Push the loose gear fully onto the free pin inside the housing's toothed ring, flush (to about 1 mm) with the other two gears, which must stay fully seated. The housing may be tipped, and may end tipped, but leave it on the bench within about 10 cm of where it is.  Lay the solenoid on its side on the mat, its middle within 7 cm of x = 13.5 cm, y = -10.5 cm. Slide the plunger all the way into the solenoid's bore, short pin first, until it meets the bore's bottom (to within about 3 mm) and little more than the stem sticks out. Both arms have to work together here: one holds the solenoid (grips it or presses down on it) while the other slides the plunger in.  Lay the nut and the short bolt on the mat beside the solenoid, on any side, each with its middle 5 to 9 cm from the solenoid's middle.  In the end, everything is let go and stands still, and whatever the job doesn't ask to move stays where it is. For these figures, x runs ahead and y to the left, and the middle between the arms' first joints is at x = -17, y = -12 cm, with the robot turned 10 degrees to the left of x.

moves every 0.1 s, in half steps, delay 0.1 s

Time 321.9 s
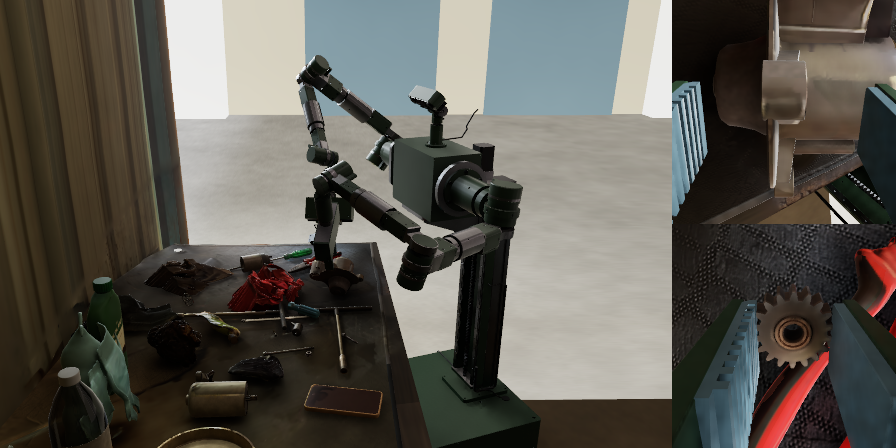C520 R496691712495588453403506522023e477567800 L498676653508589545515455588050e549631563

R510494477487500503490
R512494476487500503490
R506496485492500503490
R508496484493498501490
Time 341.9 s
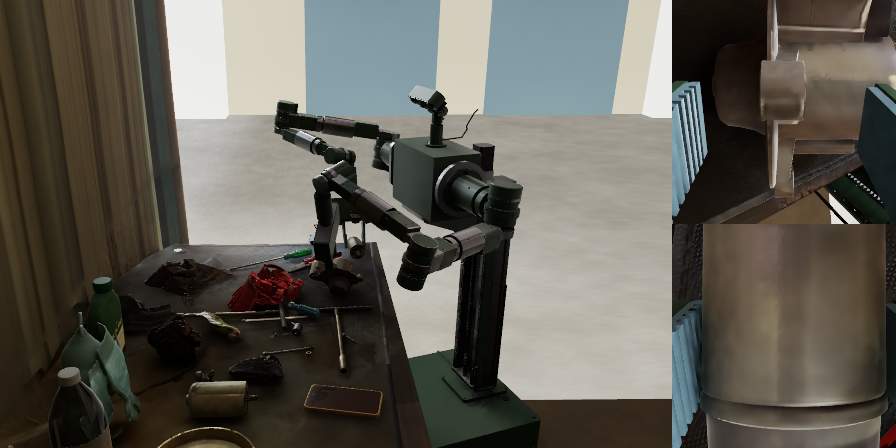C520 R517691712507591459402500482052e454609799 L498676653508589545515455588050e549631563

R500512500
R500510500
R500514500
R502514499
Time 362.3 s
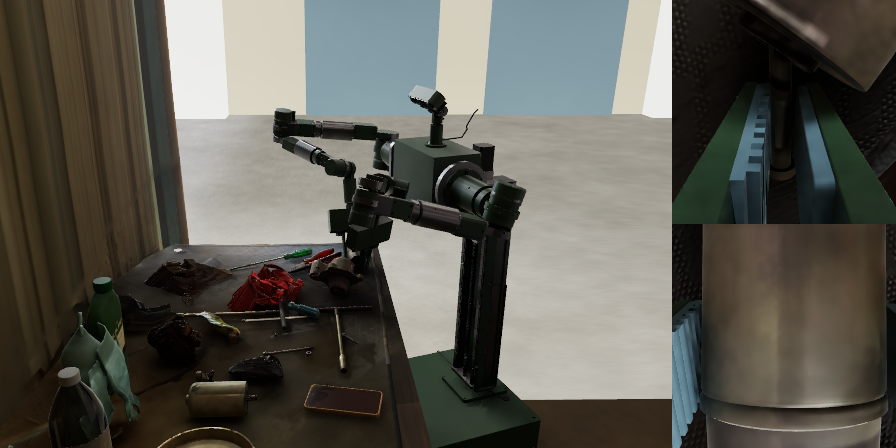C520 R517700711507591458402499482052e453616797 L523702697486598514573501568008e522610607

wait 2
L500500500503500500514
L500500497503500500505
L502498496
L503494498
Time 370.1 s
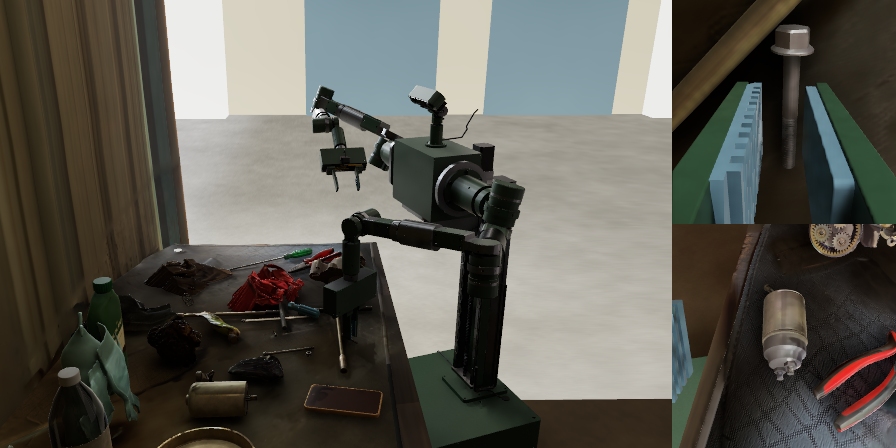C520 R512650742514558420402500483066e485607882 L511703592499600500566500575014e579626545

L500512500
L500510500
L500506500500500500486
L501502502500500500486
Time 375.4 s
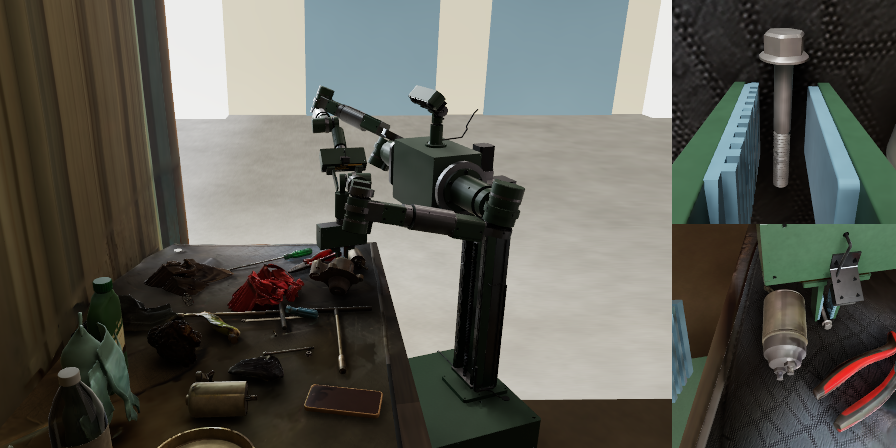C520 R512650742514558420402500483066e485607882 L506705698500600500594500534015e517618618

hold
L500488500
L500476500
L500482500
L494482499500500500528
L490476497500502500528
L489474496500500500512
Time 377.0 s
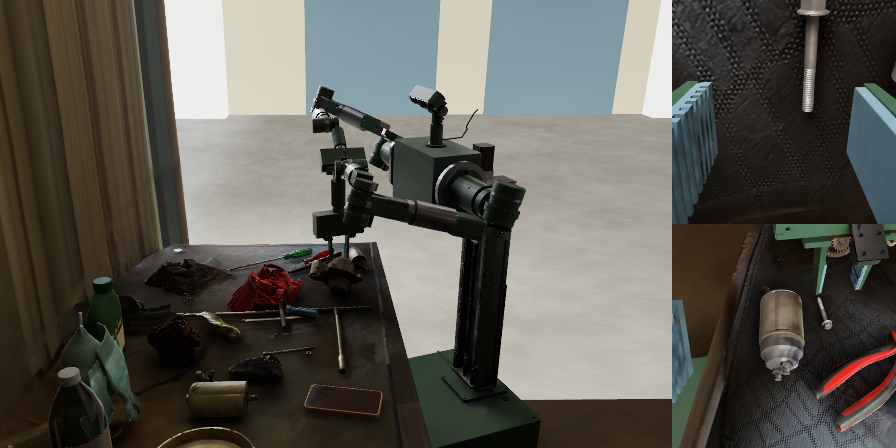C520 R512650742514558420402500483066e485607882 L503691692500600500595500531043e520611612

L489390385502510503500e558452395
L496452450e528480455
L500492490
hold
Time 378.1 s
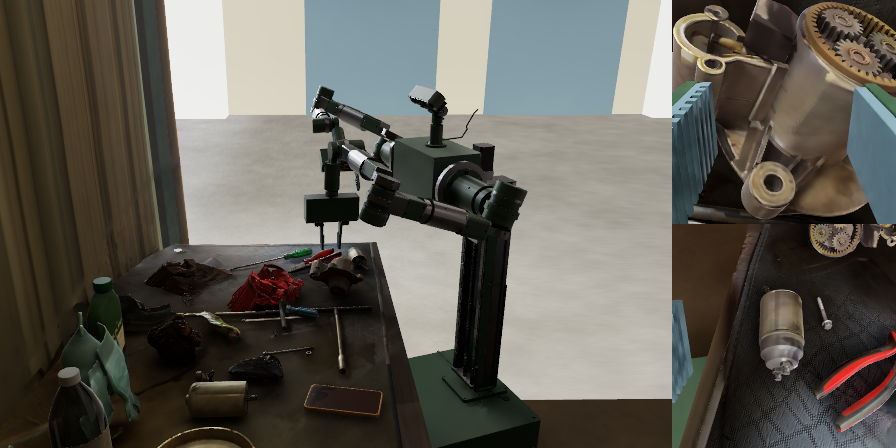C520 R512650742514558420402500483066e485607882 L497674668497600502598502521043e531605591

L451512411504512502500e529526442
L451516394501510502500e533528439
L455520380501512502500e539530437
L461526368500514503500e547534433
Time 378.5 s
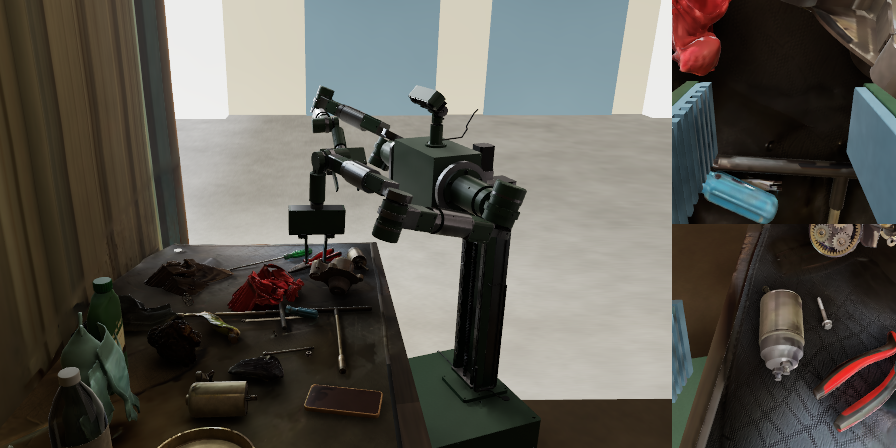C520 R512650742514558420402500483066e485607882 L486677648496600504599504511043e537610579

L469532359498512501500e551534435
L480536353499512498500e553534438
L493538351499512498500e556534442
L504540355496512498500e557534446
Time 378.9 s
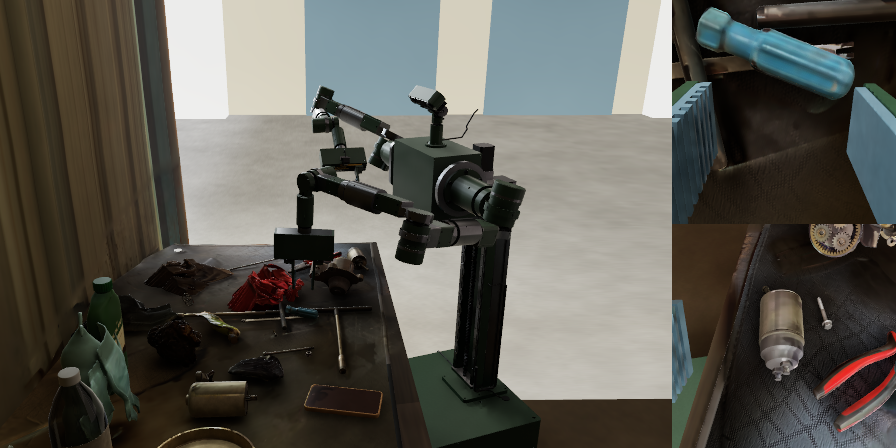C520 R512650742514558420402500483066e485607882 L480683618496600503600504499043e548617565

L513540363496510498500e554530453
L520538376498510497500e552526460
L525534392498510497500e545524467
L525530412498506497500e539520475
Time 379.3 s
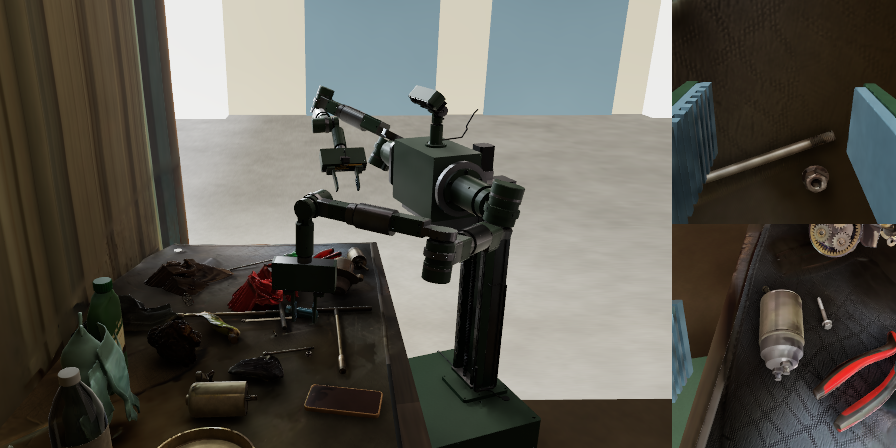C520 R512650742514558420402500483066e485607882 L483691589498600501599502489043e559623556

L521522436499504496500e527514482
L513512465e514508492
L506506488e505502496
L500502497
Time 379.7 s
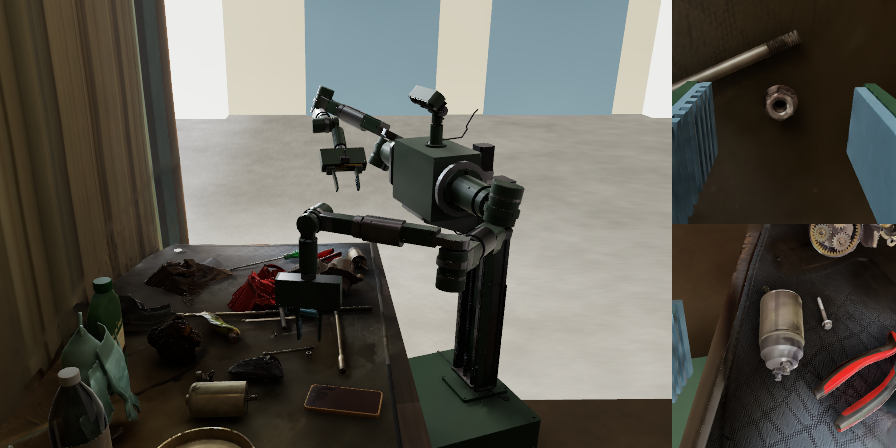C520 R512650742514558420402500483066e485607882 L486695578500600500599500487043e565626552

hold
hold
hold
L499506498500486500484
L498514497500472500484
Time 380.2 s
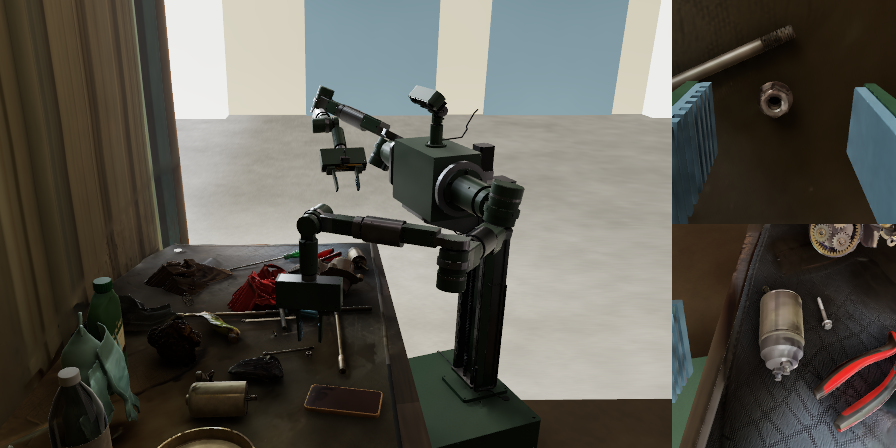C520 R512650742514558420402500483066e485607882 L486696577500600500599500489037e565626552

L498516494500470500500
L498518494499470498500
L496520495499474498500
L498520497500478500500
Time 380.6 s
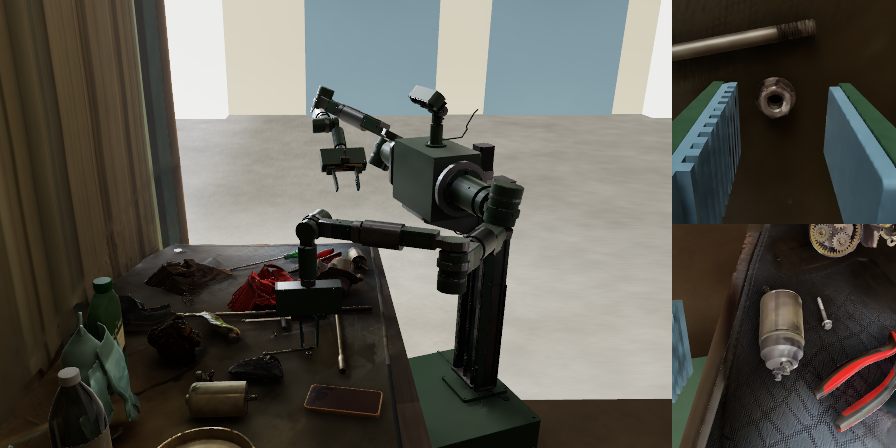C520 R512650742514558420402500483066e485607882 L486699576500600500600500509028e565627552

L499512498500488500500
L500512500
L500516500
L500516500
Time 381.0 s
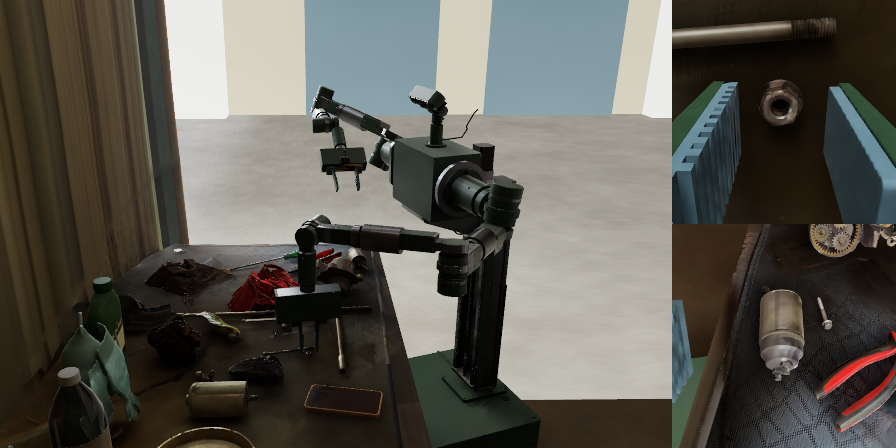C520 R512650742514558420402500483066e485607882 L485702576501600500598500520028e564628552

L500512500
L502512499
L502506499500500500472
L500502500500500500472
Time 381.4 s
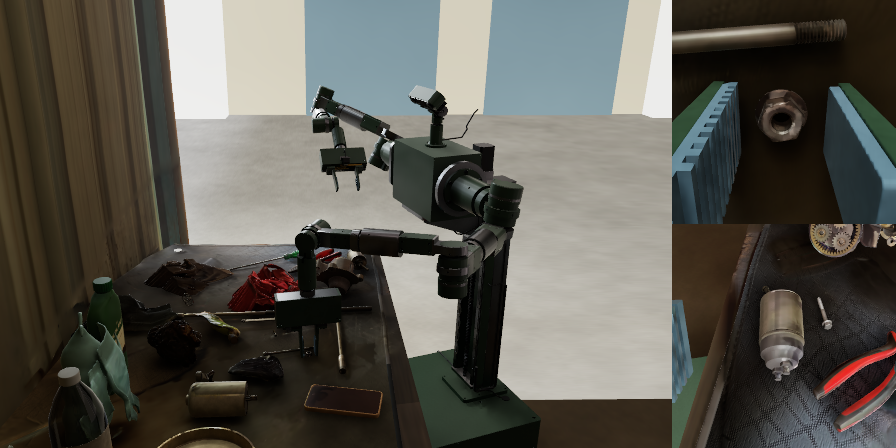C520 R512650742514558420402500483066e485607882 L485705575501600500598499520021e564629552

L500500500500500500485
L500500500500500500486
L500500500500500500486
L500488500
L500476500
L500472500
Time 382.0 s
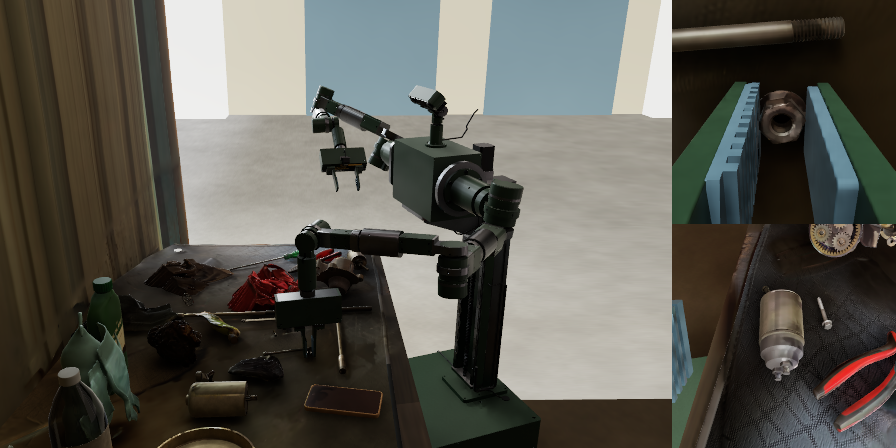C520 R512650742514558420402500483066e485607882 L486704575501600500598499520015e564629552

L500472500
L500480500
L497492500
hold
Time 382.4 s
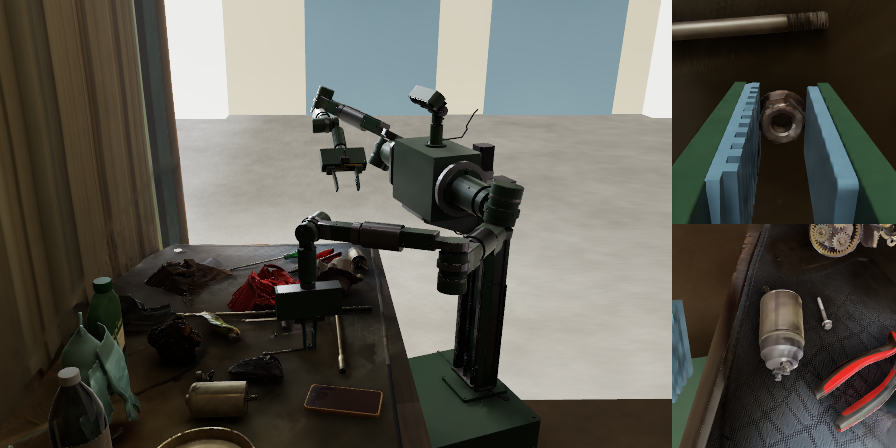C520 R512650742514558420402500483066e485607882 L486700575501600499598499520015e564627552

hold
hold
L494498512498498501490e495498504
L476492541500496503490e472494516
L456486580501494502490e446488534
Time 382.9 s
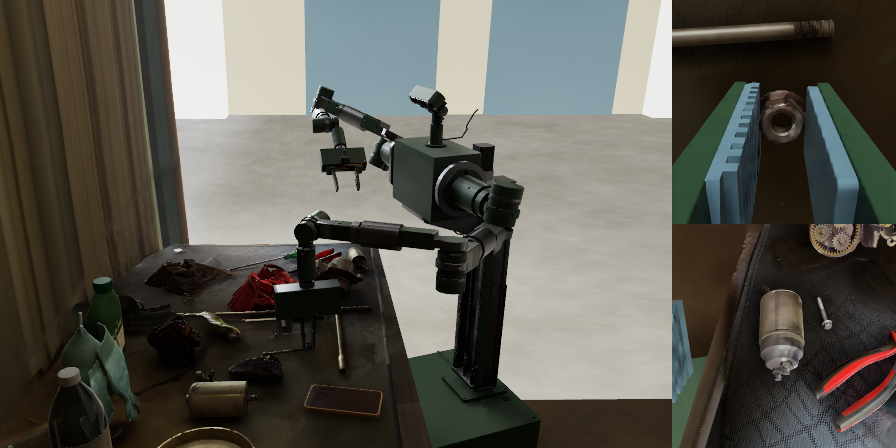C520 R512650742514558420402500483066e485607882 L484699577500600499598500521015e562626554

L442480618500490503490e423482554
L438478652500490503490e411478571
L444476675502490503490e405476586
L453478691502488503490e408476599
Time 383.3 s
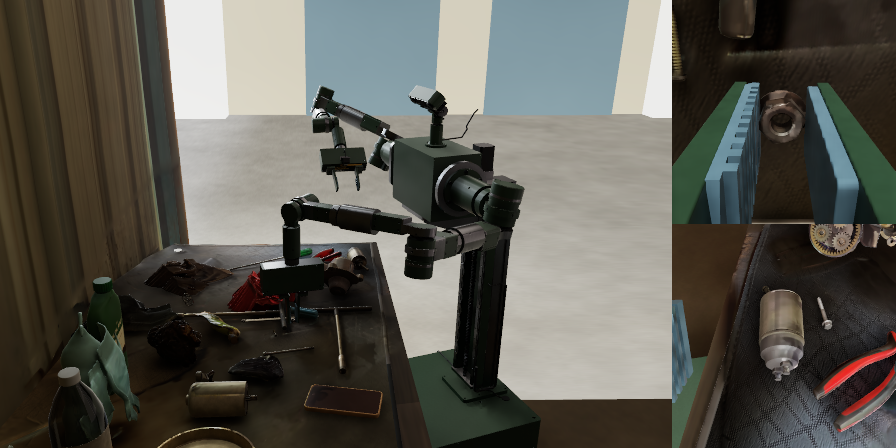C520 R512650742514558420402500483066e485607882 L473695605498600499596502529015e546623566

L468482694501488502490e412476609
L485488689500488500490e423480610
L498492674500490500490e438484606
L507494646500492500490e453486592
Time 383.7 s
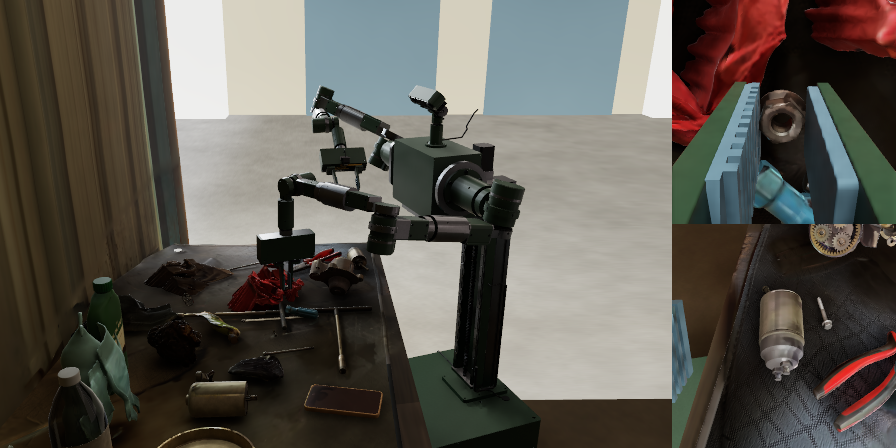C520 R512650742514558420402500483066e485607882 L467692645497600500592502540015e529618587

L512496610500494500490e468490570
L510500565e482496542
L503500523e494498515
L498500504
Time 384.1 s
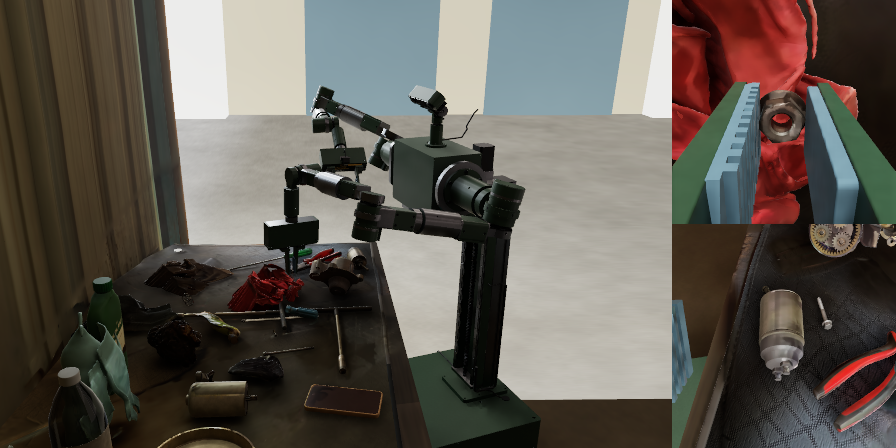C520 R512650742514558420402500483066e485607882 L469691666497600501591502542015e523617601

hold
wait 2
L506500511e498500504
L520506542500496500490e492498522
L538512579500492500490e485498542
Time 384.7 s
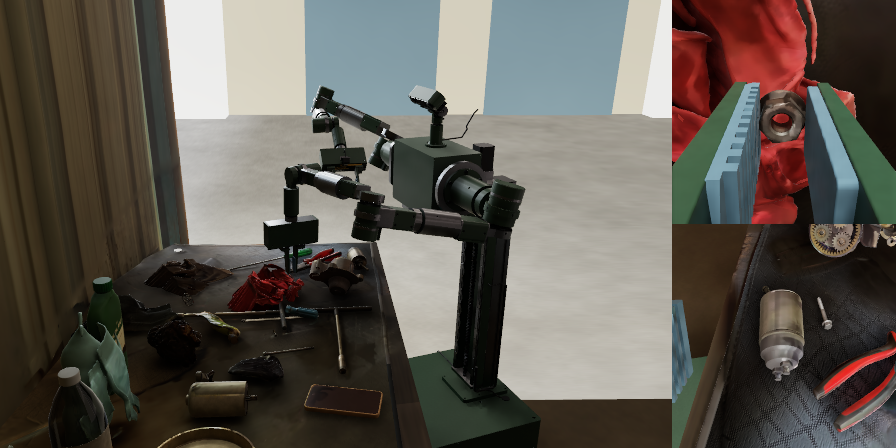C520 R512650742514558420402500483066e485607882 L469691667497600501590502544015e522616603

L561518607500492497490e480498559
L577522620500492497490e478500570
L589524621499492498490e482500575
L592524609499492498490e485500575
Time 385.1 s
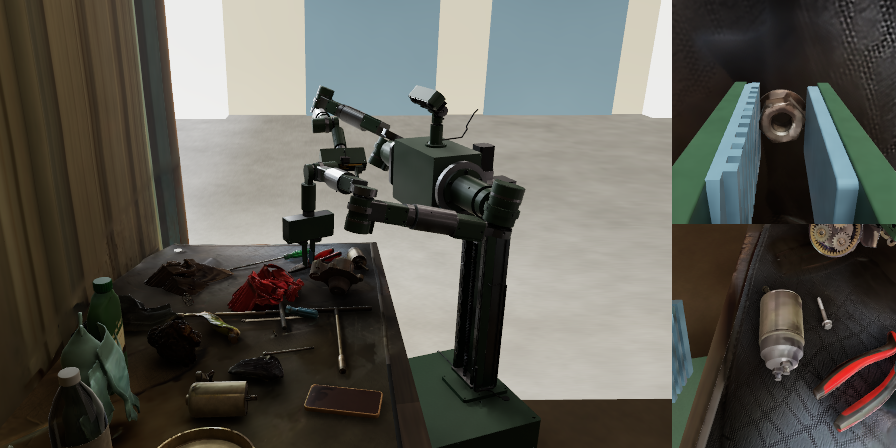C520 R512650742514558420402500483066e485607882 L483695690498600500586501552015e518616614

L588522591500494497490e489500564
L571516566500494497490e492500552
L545510538e496502534
L517504515e498502514
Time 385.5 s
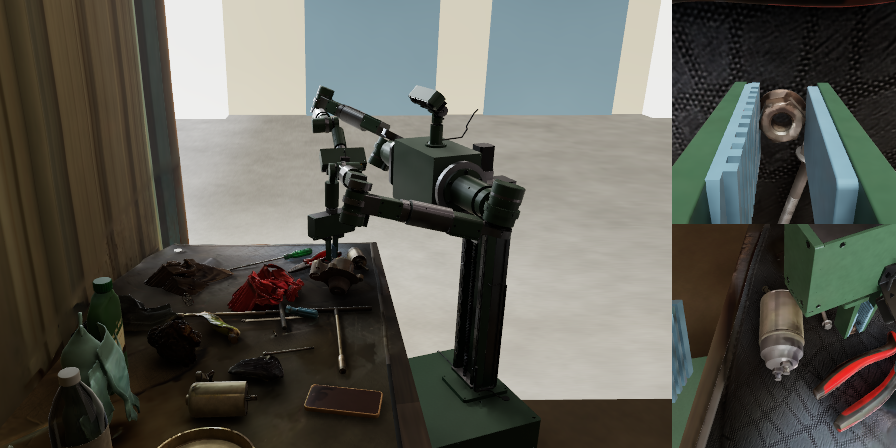C520 R512650742514558420402500483066e485607882 L499699707500600500583500556015e516616626

hold
hold
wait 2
L500510500
L500520500
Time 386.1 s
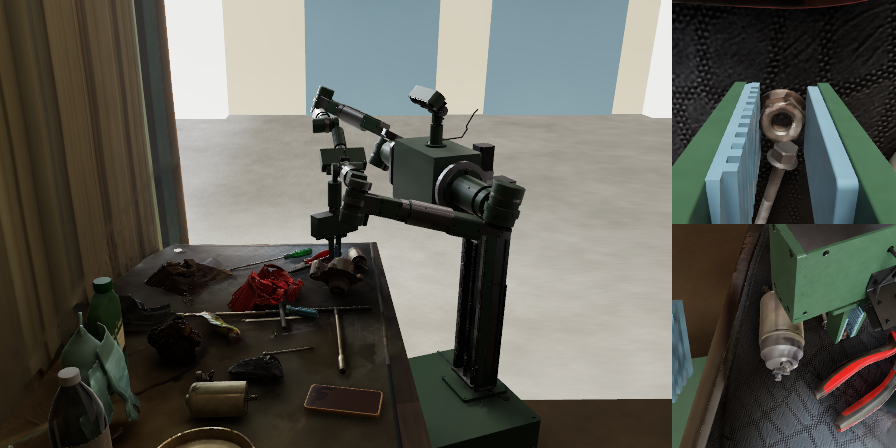C520 R512650742514558420402500483066e485607882 L501699709500600500583500556015e516616628

L500512500
L500512500
L500516500
L500516500
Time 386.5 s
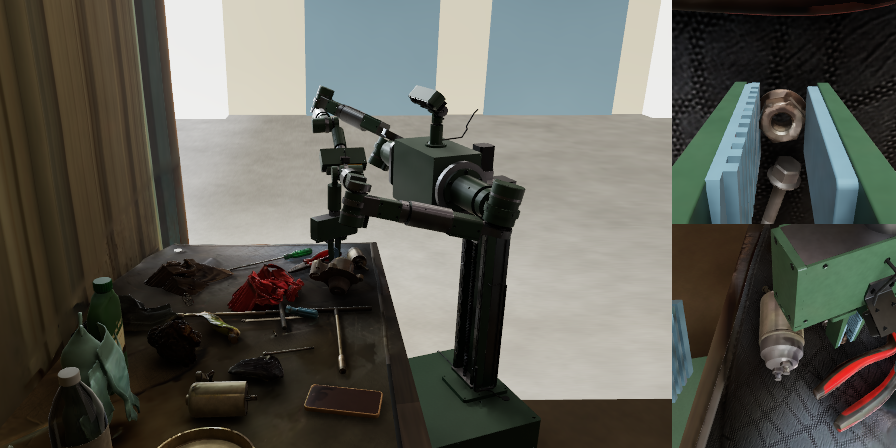C520 R512650742514558420402500483066e485607882 L500702709500600500583500556015e516618628

L500516500
L500508500499500498514
L500502500499500498510
hold
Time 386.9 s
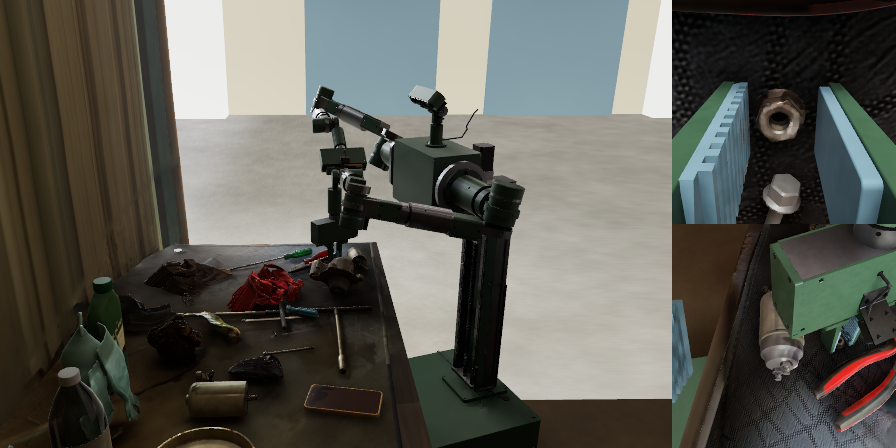C520 R512650742514558420402500483066e485607882 L501705709500600500583500556024e516619628

hold
hold
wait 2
L500488500
L500476500
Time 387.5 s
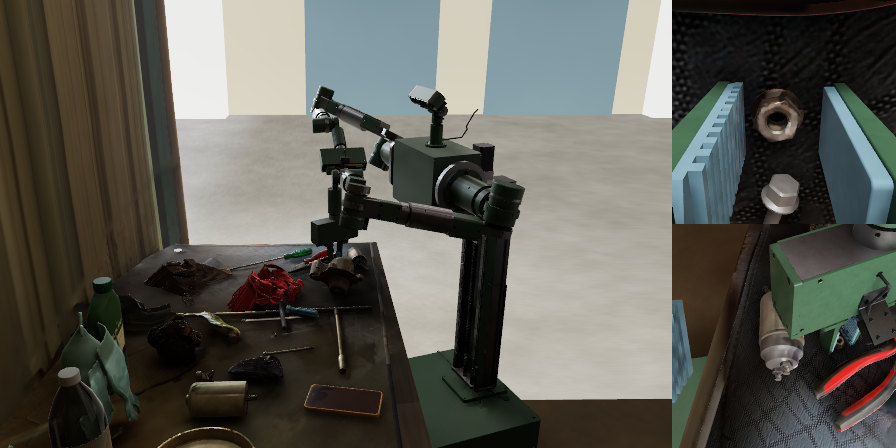C520 R512650742514558420402500483066e485607882 L501705709500600500583500556024e516619628

L500472500
L500472500
L500472500
L500484500
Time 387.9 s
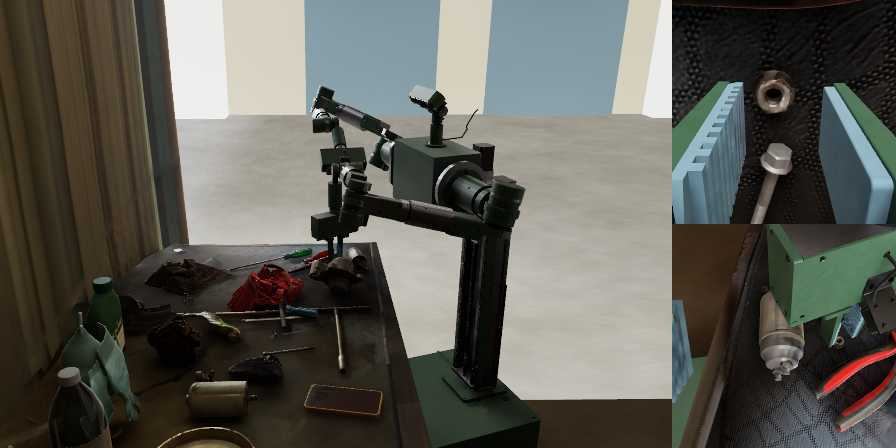C520 R512650742514558420402500483066e485607882 L501699709500600500583500556024e516617628

hold
hold
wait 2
L505490496501500502500e501496489
L515466486508500504500e508486458
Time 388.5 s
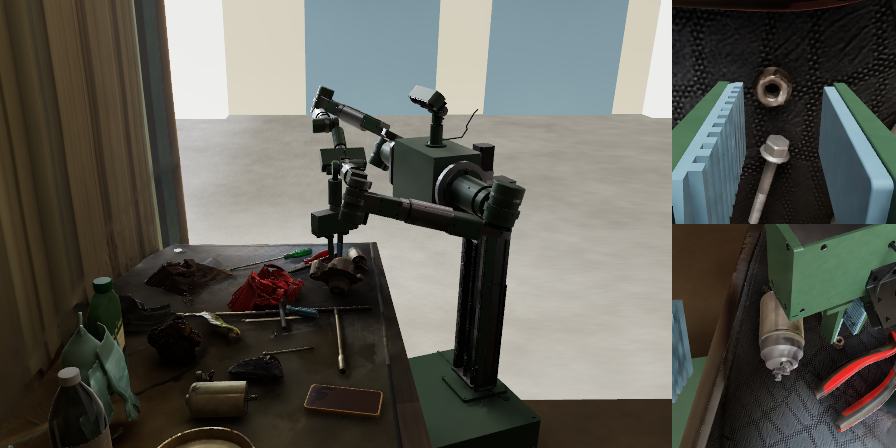C520 R512650742514558420402500483066e485607882 L501698709500600500583500556024e517615626

L528434474518498507500e517476421
L539410462524498512500e529470394
L547400453525500516500e539468384
L552402447523500517500e547470385
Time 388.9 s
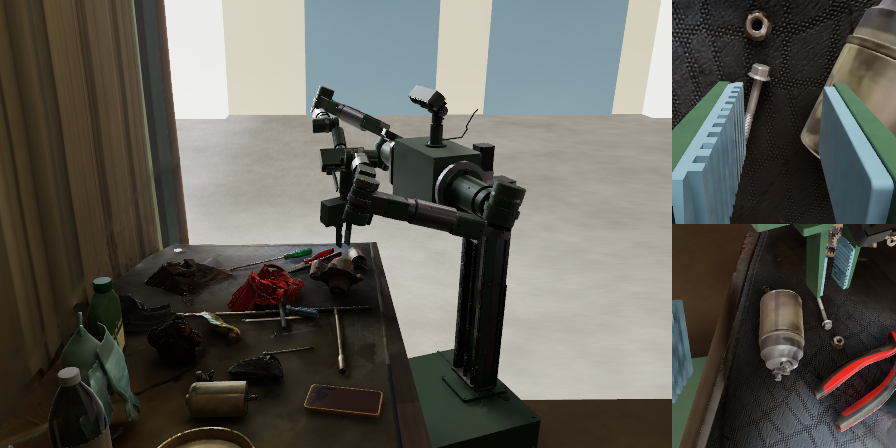C520 R512650742514558420402500483066e485607882 L509682703494599514583498556024e521610611

L551414448522500518500e552474397
L543436457516498518500e546482419
L528464474509498511500e529490452
L509486488e511496481
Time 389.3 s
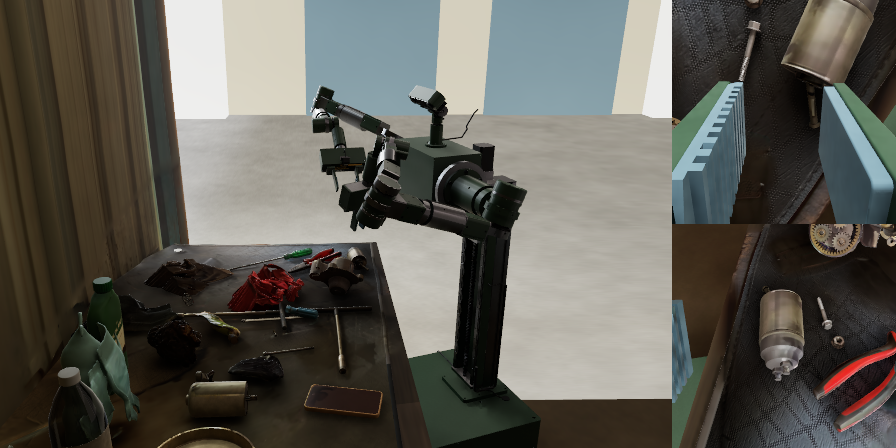C520 R512650742514558420402500483066e485607882 L519666693482594527583500556024e530606591

L500498497
L500500500
hold
hold
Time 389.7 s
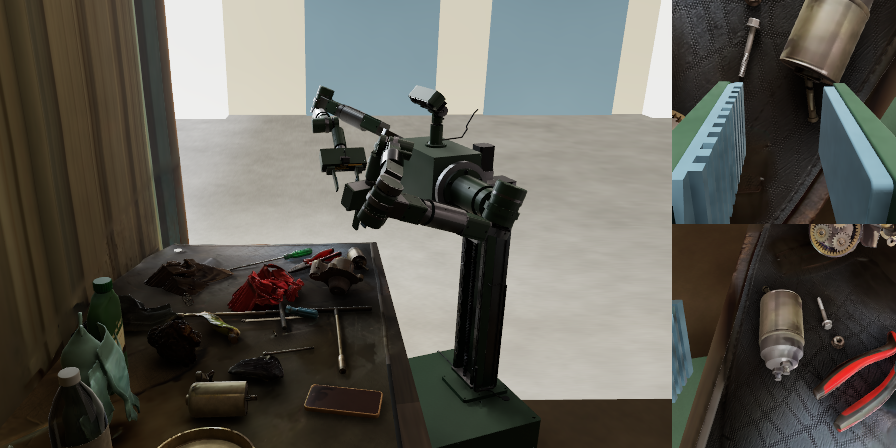C520 R512650742514558420402500483066e485607882 L519666692481594528583500556024e531605590

hold
hold
hold
hold
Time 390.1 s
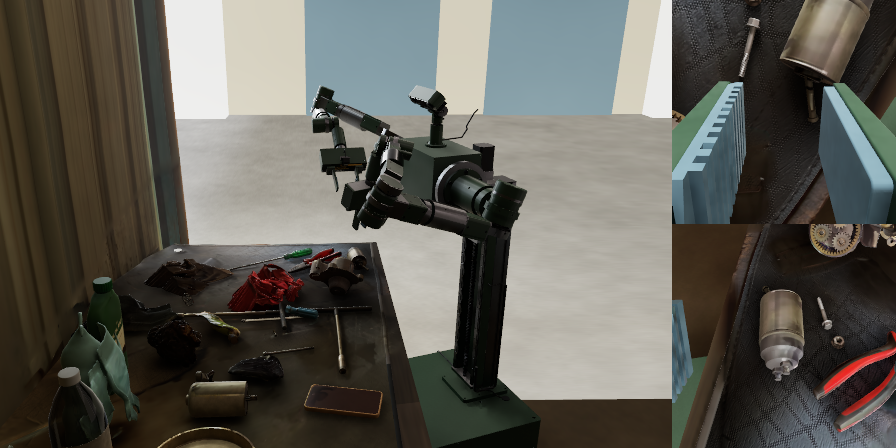C520 R512650742514558420402500483066e485607882 L519666692481594528583500556024e531605590

hold
hold
hold
hold
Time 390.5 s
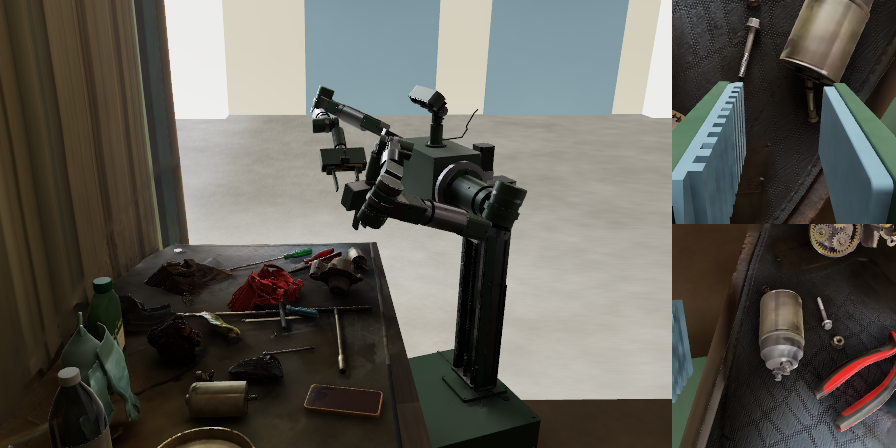C520 R512650742514558420402500483066e485607882 L519666692481594528583500556024e531605590

hold
hold
hold
hold
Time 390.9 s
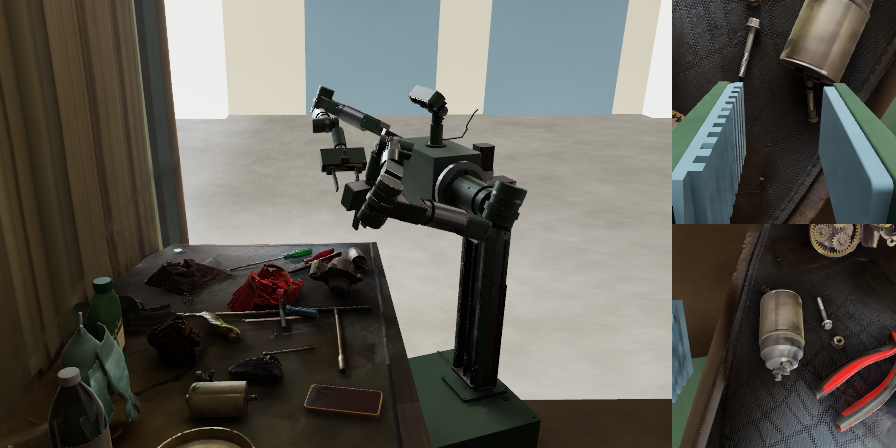C520 R512650742514558420402500483066e485607882 L519666692481594528583500556024e531605590

done
